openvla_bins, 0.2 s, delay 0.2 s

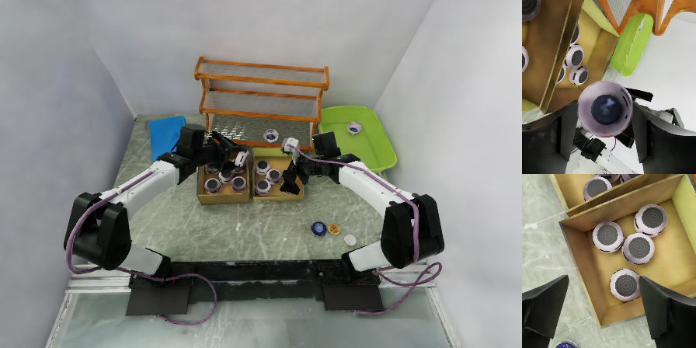R 89 12 844, -78 10 62, 34 -76 55, 87. L -77 -61 814, 61 -20 77, 37 -78 -50, 64. Camera 854, 2 -53 -85

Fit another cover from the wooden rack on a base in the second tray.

121 124 120 119 109 162 255 131 129 127 126 131 124 144
